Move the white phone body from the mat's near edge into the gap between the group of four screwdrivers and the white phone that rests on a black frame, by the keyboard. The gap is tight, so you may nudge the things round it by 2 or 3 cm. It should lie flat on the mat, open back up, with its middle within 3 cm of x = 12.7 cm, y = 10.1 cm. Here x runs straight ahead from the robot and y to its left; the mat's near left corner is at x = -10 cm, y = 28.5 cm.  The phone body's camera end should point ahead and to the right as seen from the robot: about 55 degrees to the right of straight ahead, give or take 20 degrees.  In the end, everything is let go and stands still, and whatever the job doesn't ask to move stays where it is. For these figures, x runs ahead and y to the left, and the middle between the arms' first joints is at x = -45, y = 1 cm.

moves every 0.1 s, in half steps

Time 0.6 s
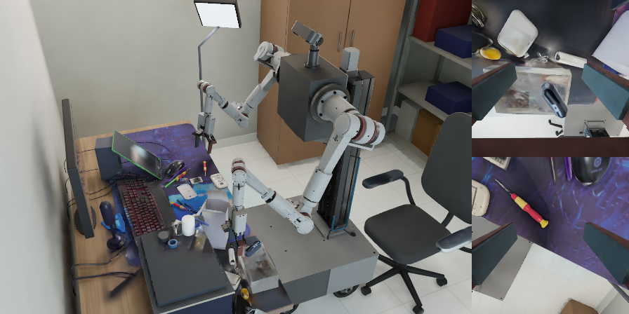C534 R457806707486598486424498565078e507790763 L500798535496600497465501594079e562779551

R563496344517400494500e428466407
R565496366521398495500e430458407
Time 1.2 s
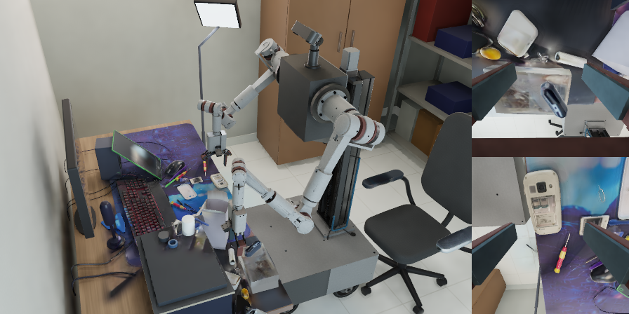C534 R476805671496600505407498464078e487777736 L500798535496600497466501594079e562779551

R509500486515472501500e480478473
R501500498506490502500e493492491
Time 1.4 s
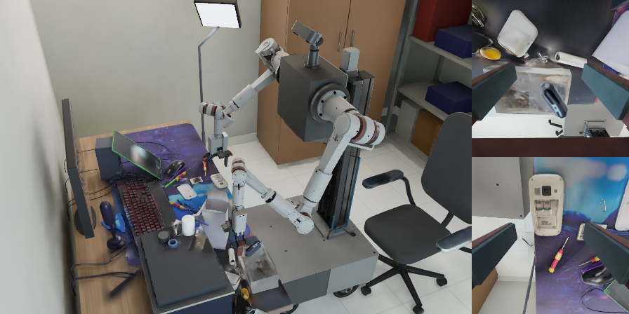C534 R477805669495600508410499456078e486775733 L500798535496600497466501594079e562779551

R497500503
R498500506
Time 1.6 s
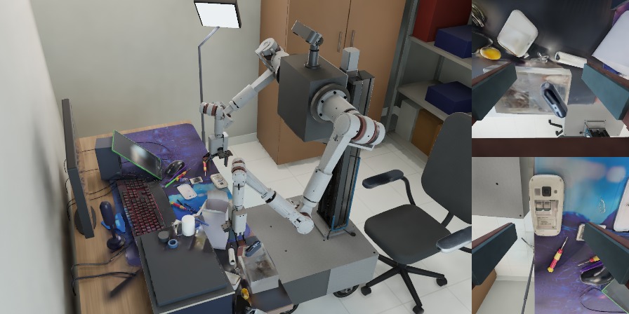C534 R477805669494599508410499456078e486774733 L500798535496600497466501594079e562779551

R498502506
R497502503
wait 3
R501512503
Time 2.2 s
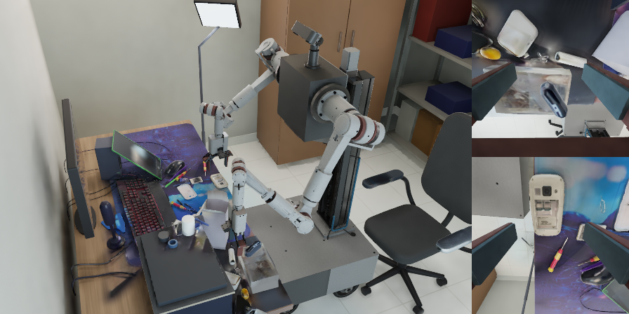C534 R477805669495599509410499456078e486774733 L500798535496600497466501594079e562779551

R500524504
R502528507
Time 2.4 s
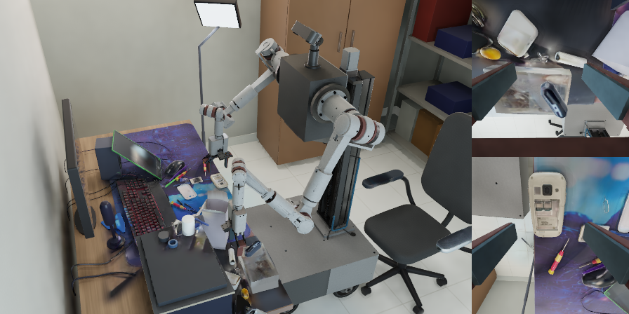C534 R477808670495599509410499456078e487776735 L500798535496600497466501594079e562779551

R502528507
R500526504
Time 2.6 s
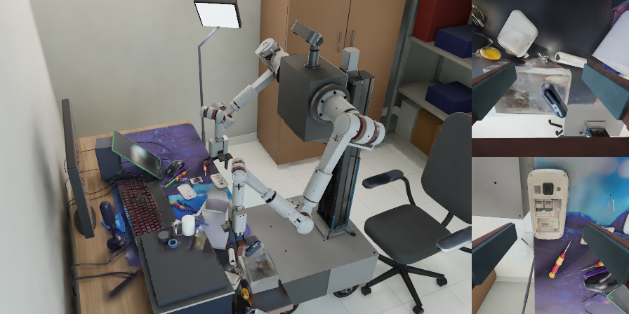C534 R477810670495599509410499456078e487777736 L500798535496600497466501594079e562779551

R500526504
R502528507501502498500
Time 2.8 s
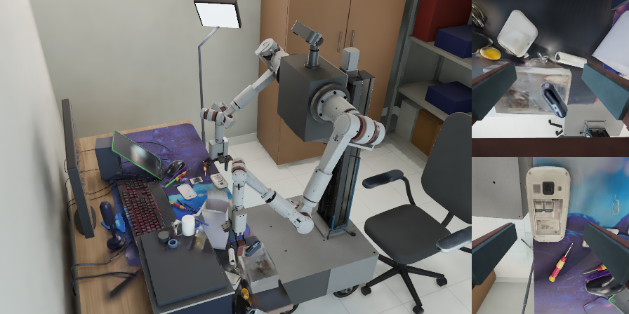C534 R477812671495599508410499456078e488778737 L500798535496600497466501594079e562779551

R502528507
R500528506
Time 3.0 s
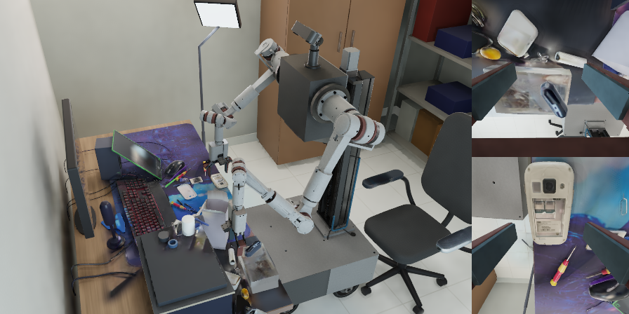C534 R477816671495600509410500456078e489779739 L500798535496600497466501594079e562779551

R500524504
R501526503
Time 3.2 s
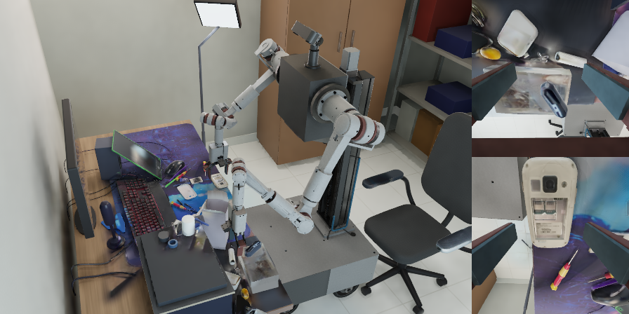C534 R477819672495600509410500457078e490780740 L500798535496600497466501594079e562779551

R500528500
R499520502
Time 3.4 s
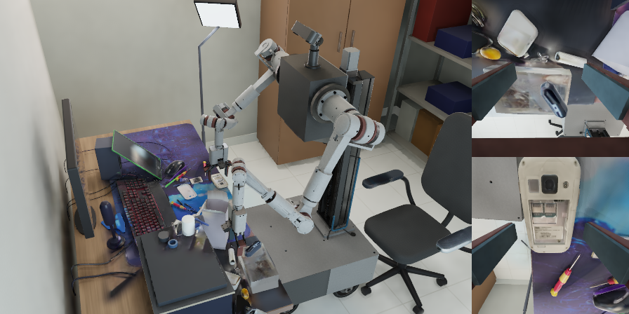C534 R477821672495600509410500457078e491780741 L500798535496600497466501594079e562779551

R501514503
R500514500
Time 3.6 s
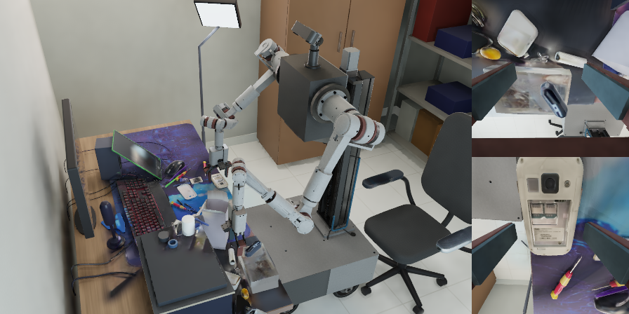C534 R477822672495600509410500457078e491781741 L500798535496600497466501594079e562779551

R500510500500500500468
R499502502500500500468
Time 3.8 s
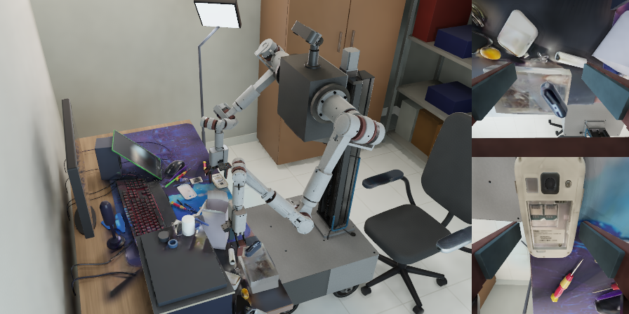C534 R477823671495600508410499457066e491781742 L500798535496600497466501594079e562779551

R499500502500500500476
R499502504500500500486
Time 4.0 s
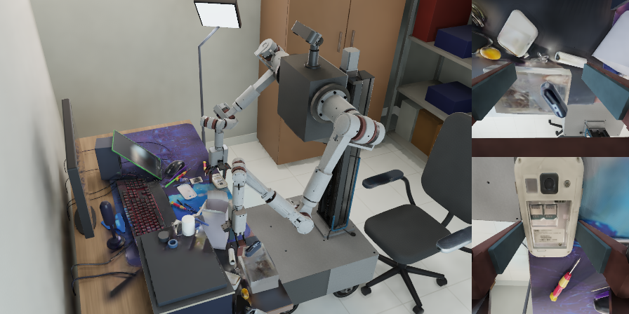C534 R477823671495600508410498457062e491781742 L500798535496600497466501594079e562779551

R499500502500500500486
R501502503500500500486
R502486501
R502470501
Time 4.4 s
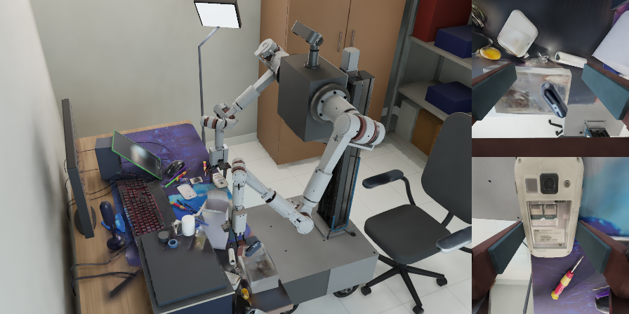C534 R477823672495599509410499457062e491781742 L500798535496600497466501594079e562779551

R500448500
R499432497
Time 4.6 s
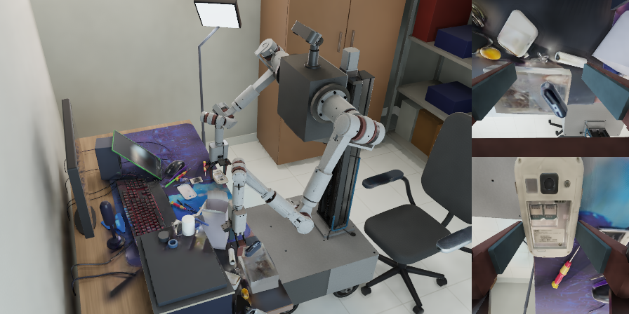C534 R477818673495599509410500457062e490780740 L500798535496600497466501594079e562779551

R498458495
R497488497
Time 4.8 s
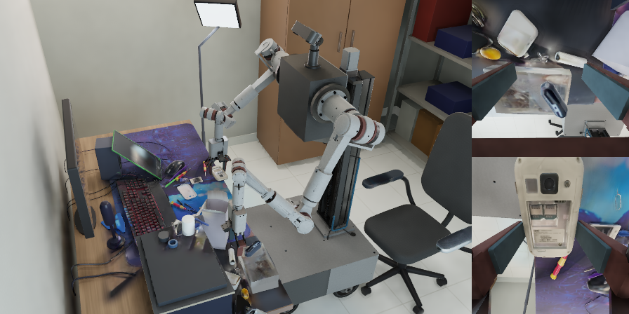C534 R477812672495600508410499457062e488778738 L500798535496600497466501594079e562779551

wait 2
R499500497e500498496
R496500492500506500490e498496493
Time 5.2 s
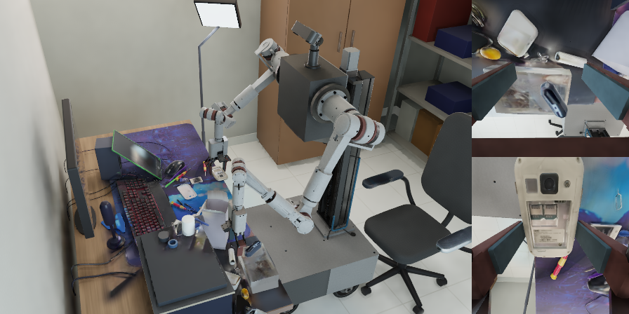C534 R477812672495600509409499458062e488778738 L500798535496600497466501594079e562779551

R491500484498514499490e498494489
R488498474496520500490e497494484
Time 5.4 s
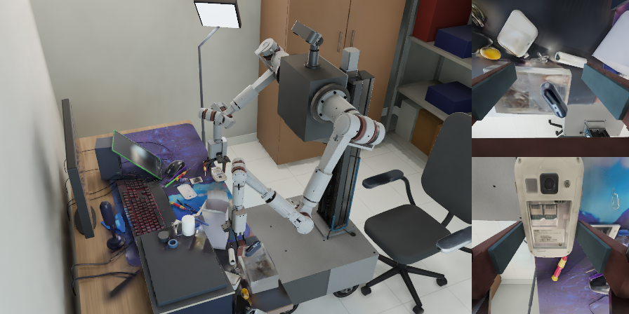C534 R476812671496600508408499461062e488777737 L500798535496600497466501594079e562779551

R485498467496524500490e497492480
R481498459494530500490e496488477
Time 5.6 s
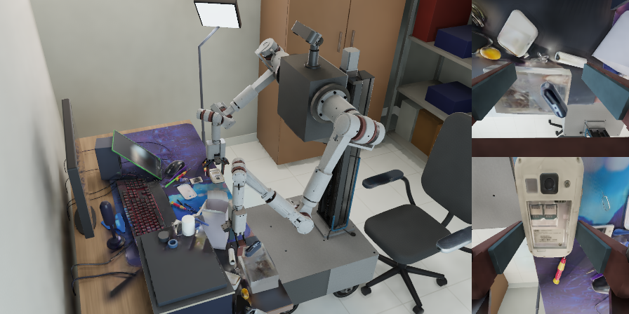C534 R475812667496600507405498470062e487777735 L500798535496600497466501594079e562779551

R479498454494536500490e495488474
R476496450492540499490e494486470
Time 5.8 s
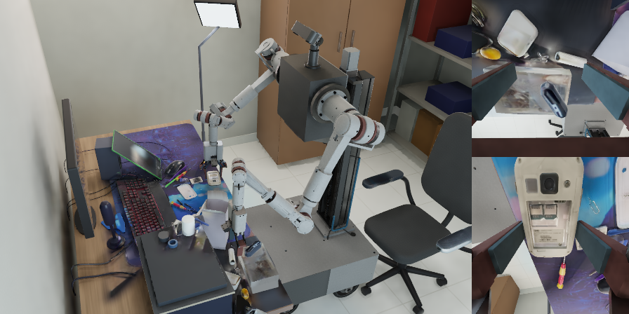C534 R473812663497600505401498483062e487775732 L500798535496600497466501594079e562779551

R476496444492542499490e495484468
R474496439492546499490e494482464
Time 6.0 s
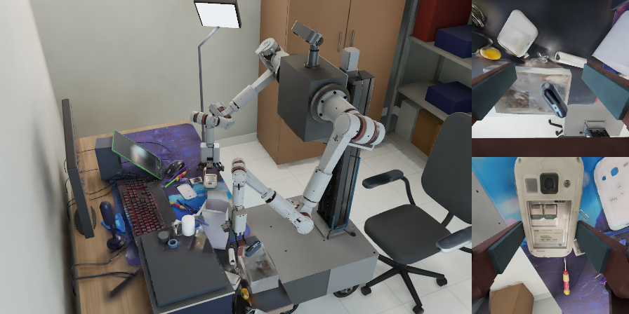C534 R469812655498600501400498504062e486773728 L500798535496600497466501594079e562779551

R473496436492550499490e495480462
R473496436491552496490e497478463
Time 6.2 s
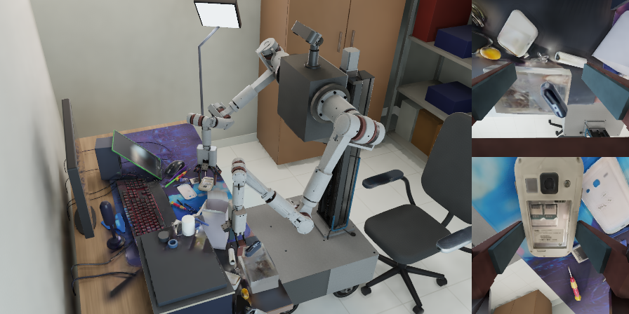C534 R467812650498600499402499519062e486771725 L500798535496600497466501594079e562779551

R473496434491554496490e498476461
R474496433493556495490e497474458
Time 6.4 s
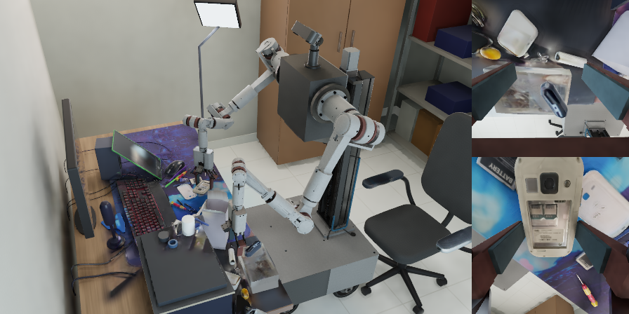C534 R464811643499600496408501539062e486769722 L500798535496600497466501594079e562779551

R477496431493556495490e499472457
R476496433491556495490e500474460
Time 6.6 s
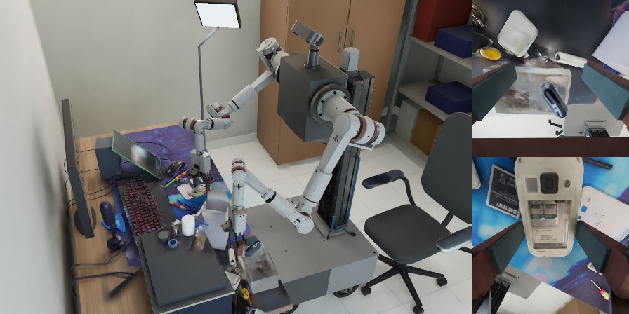C534 R460811634500600492422505562062e485766716 L500798535496600497466501594079e562779551

R480498435492556493490e500472460
R482500435495556492490e501470458
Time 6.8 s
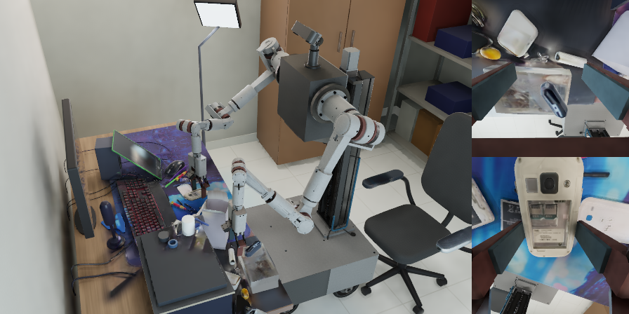C534 R458811627501599489438509578062e485763712 L500798535496600497466501594079e562779551

R483500438495556492490e504470456
R486500441495556492490e504472461
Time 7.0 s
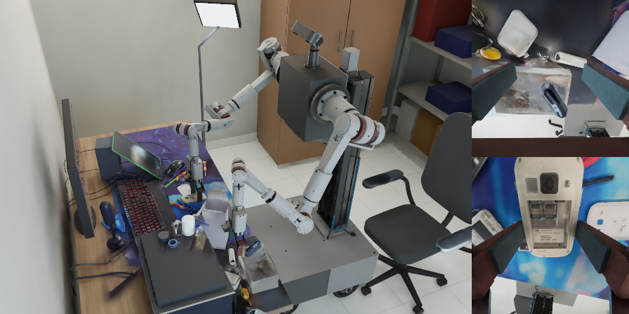C534 R457811623502599488451512587062e486761709 L500798535496600497466501594079e562779551

R490502443496554492490e506470462
R492504448496552492490e506470462
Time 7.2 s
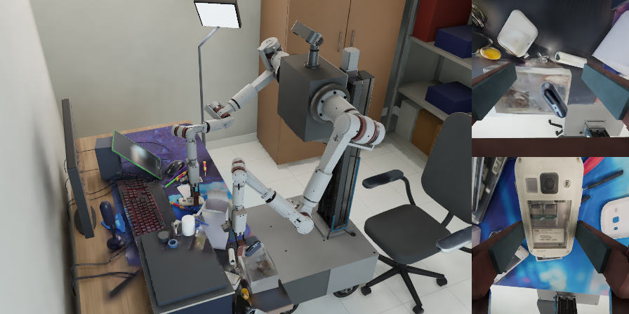C534 R455812615502599485476515596062e486757704 L500798535496600497466501594079e562779551

R495504451497550490490e506472466
R496504454499546491490e506472466
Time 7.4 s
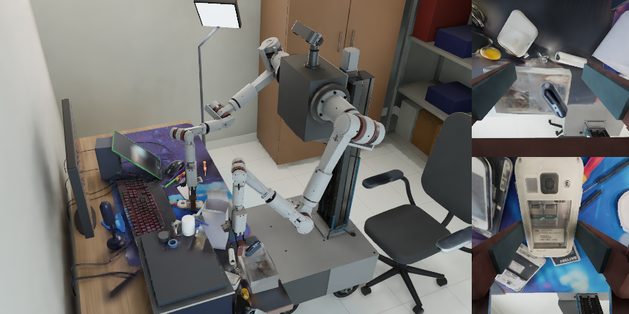C534 R454812610502599484495516599062e487754700 L500798535496600497466501594079e562779551

R497504456498542493490e508474469
R500506461498540493490e507478475
